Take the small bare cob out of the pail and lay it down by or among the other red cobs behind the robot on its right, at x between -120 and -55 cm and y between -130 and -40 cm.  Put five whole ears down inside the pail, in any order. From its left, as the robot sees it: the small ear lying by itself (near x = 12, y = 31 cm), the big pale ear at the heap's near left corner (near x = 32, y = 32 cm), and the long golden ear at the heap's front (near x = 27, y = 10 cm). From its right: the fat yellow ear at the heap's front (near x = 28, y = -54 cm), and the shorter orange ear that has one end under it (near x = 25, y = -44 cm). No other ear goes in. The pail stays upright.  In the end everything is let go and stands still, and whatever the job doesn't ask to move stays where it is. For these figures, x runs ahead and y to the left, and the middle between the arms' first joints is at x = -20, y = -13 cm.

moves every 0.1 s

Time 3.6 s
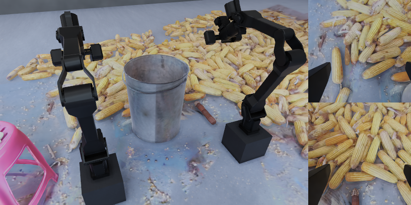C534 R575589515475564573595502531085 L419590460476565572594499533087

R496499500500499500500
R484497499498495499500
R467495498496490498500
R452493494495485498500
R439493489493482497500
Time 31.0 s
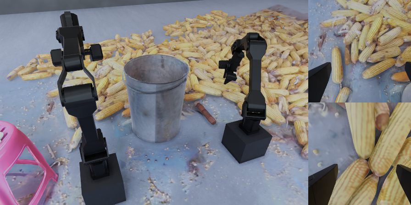C534 R607662546477596513517491598068 L419590460476565572594499533086

R448512507501487500500
R462510503500491500500
R478506501500495500500
R492502500
hold
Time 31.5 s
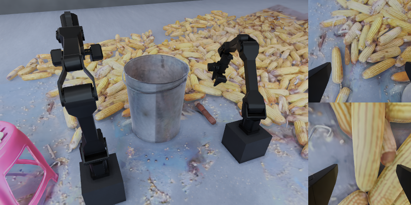C534 R593666547475596511506490599068 L419590460476565572594499533086

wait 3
R495503502
R491507503
R490509504500499500500
R491510503
R493509504
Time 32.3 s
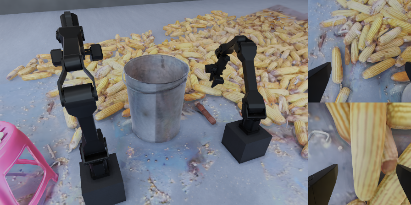C534 R589669548475596510505490599068 L419590460476565572594499533086

R493511502
R494511502
R494512502500499501500
R496513502
R497513502
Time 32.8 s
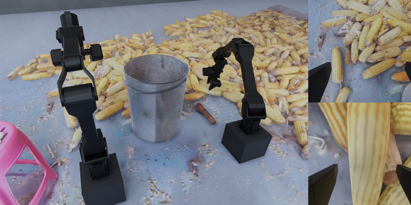C534 R587674548475596511504490599068 L419590460476565572594499533086

R497513501
R496513502
R497511501
R498509501
R499506501
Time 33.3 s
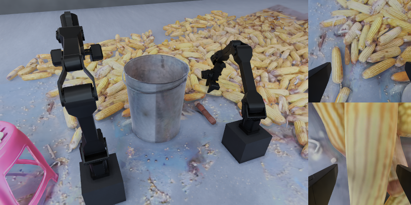C534 R585680549475596511504490599068 L419590460476565572594499533086

R498506500
R499502500500500500460
R501501500500501500460
R501501500500500499460
R500501500500500500460
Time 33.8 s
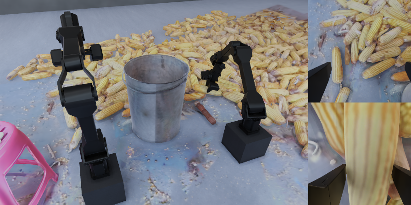C534 R585681549475596511504490599047 L419590460476565572594499533086

R500501499499500500460
R500500499499500500460
R499495499
R497490499
R497487498
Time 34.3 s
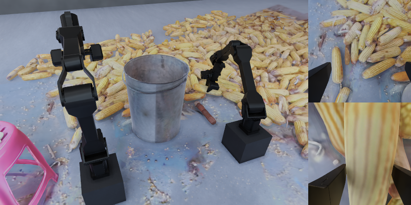C534 R584679548475596510504491600047 L419590460476565572594499533086

R496486498
R496486498
R496486497
R497486498
R496486498
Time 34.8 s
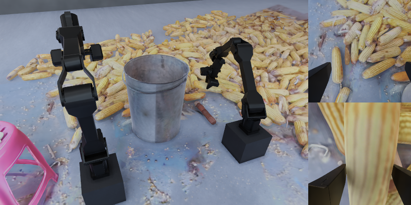C534 R583672547475596510504491600047 L419590460476565572594499533086

R498491499
R499496500
hold
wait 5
R492484502502500499490
R471445503507500498490
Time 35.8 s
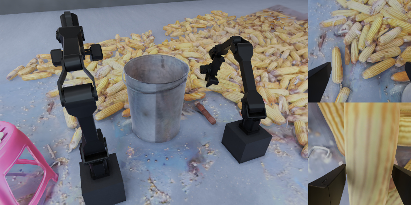C534 R580667548476597511504489599047 L419590460476565572594499533086

R446397498514500497490
R430363481518499499490
R457411482512500500490
R464417470511500501490
R469415459511501502490
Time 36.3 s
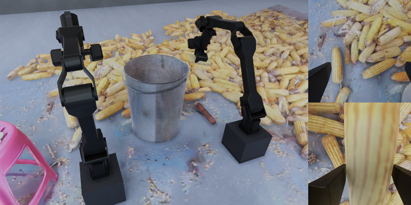C534 R557617540478592533503467594047 L419590460476565572594499533086

R470420459511501504490
R487464481506500503490
R500496498
R500502501
hold
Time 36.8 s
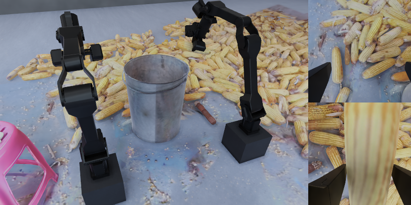C534 R551602532476588540505460591047 L419590460476565572594499533086

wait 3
R494498497
R479492485500498502490
R460484469499495505490
R445477452498493507490
R438472437498491509490
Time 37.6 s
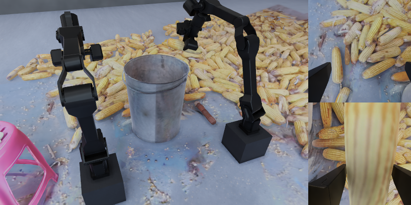C534 R534595518467587537501461592047 L419590460476565572594499533086

R438469424497490510490
R445469416495490510490
R455469413494491510490
R467473417494491508490
R477477427494492507490
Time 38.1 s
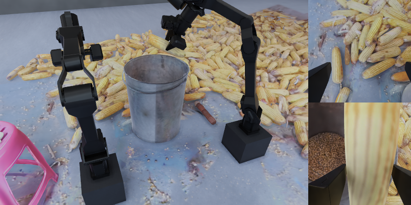C534 R511580476449583523491468594047 L419590460476565572594499533086

R487483444495494505490
R494490466497497503490
R498496487
R500499498
hold
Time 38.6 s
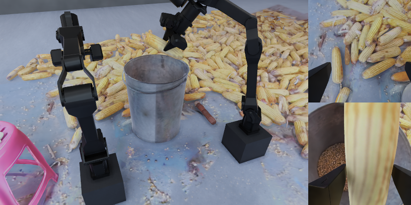C534 R508576464445581518489471595047 L419590460476565572594499533086

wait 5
R494511503498502499490
R480540514493508494490
R466580526487516488490
R463618532484523484490
R475642530483527481490
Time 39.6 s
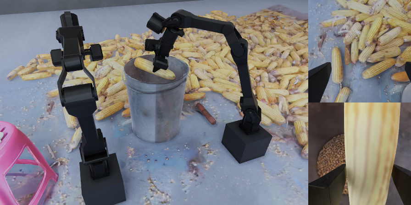C534 R497612473465592515508487599047 L419590460476565572594499533086

R493649522485528480490
R510638513488527481490
R520611505491522484490
R518569500495514490490
R508527500498506496490
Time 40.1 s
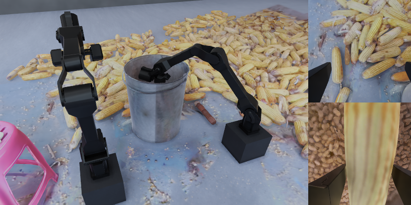C534 R503666477495600509542494591047 L419590460476565572594499533086

R501504501
hold
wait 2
R500504500
R500508500
R500510500
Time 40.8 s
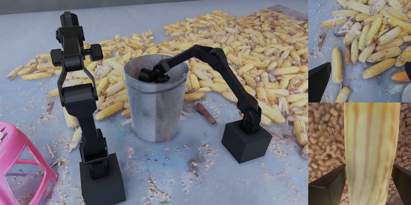C534 R503668478495599509542494591047 L419590460476565572594499533086

R500510500
R500510500
R500510500
R500509500
R500509500
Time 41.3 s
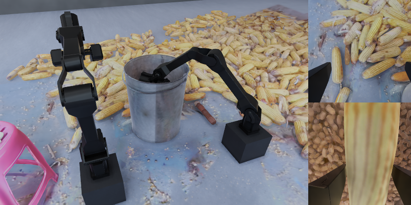C534 R503672478495599509542494591047 L419590460476565572594499533086

R500506501
R500505500
R501503500500500500514
R500501500500500500513
R500501500500500500513
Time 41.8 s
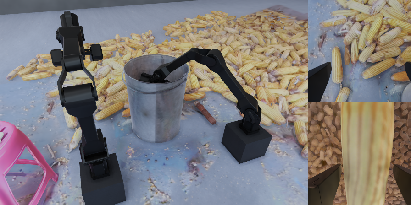C534 R503674478495599509542494590061 L419590460476565572594499533086

hold
R501502500
hold
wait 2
R501495500
R501488499
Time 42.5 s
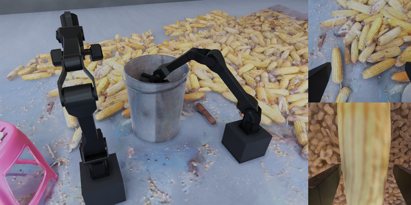C534 R503673478495599509542494591060 L419590460476565572594499533086

R501485499
R500484499
R500484499
R500485498
R500485499500500500508
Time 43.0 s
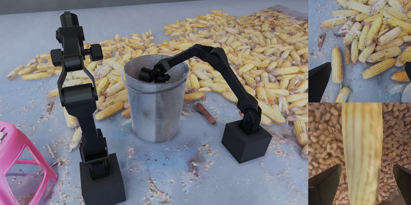C534 R503665478495599509542494591061 L419590460476565572594499533086

R500485500500500500508
R500491500500500500505
R500497499
hold
hold
R496484500500503504500
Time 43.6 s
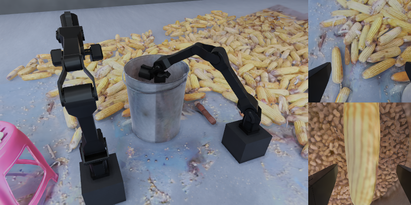C534 R503662477495599509542494591068 L419590460476565572594499533086

R489445499501510512500
R486400496501518521500
R492374489500522526500
R504382486498520525500
R509420486498513517500
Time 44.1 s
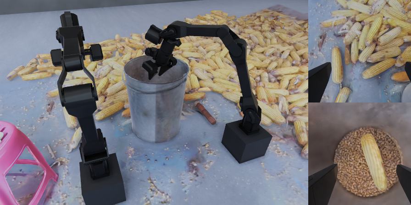C534 R499617475467593515565511575068 L419590460476565572594499533086

R506465493499506508500
R501494498
R500502500
hold
hold
R504487520503509506500
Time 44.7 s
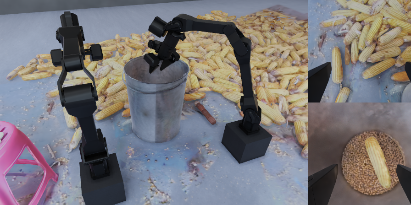C534 R500608474461590517569517571068 L419590460476565572594499533086

R517453563509529521500
R536424594513545533500
R539430579511539530500
R522465536506519515500
R504494507501504503500
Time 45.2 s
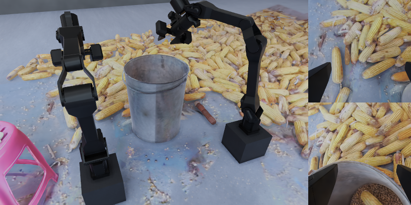C534 R511584504449568553586538535068 L419590460476565572594499533086

R499502499
hold
hold
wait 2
R501504503499501500500
R504516512495506500500
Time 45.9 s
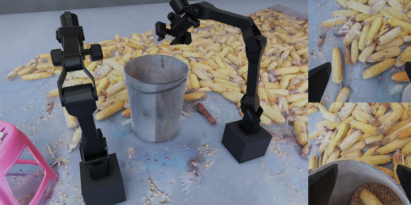C534 R511586505450569552586538533068 L419590460476565572594499533086

R508534525490513501500
R515551535486519502500
R523565542483525502500
R531576544480529502500
R540583542479533503500
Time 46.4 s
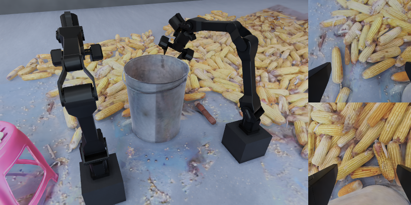C534 R522615523469581549589543486068 L419590460476565572594499533086

R549587537480536504500
R555586530481537504500
R558584522481537503500
R557577513483535503500
R553567505486532503500
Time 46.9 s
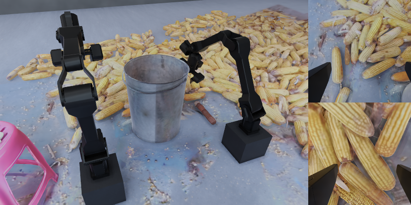C534 R550655534493594534558532425068 L419590460476565572594499533086

R545556499488527502500
R534540497491520502500
R520523498495512501500
R508509498498505500500
R502502499
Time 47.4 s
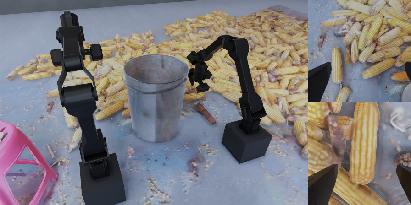C534 R562669533499597525537524410068 L419590460476565572594499533086

hold
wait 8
R500505502
R499509503501502500500
R499512503500502500494
R500513503500503500494
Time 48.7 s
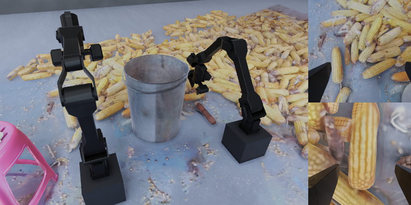C534 R562672534500597525535524409064 L419590460476565572594499533086

R499512505
R499512504
R499511504
R499511504500501500500
R500512504
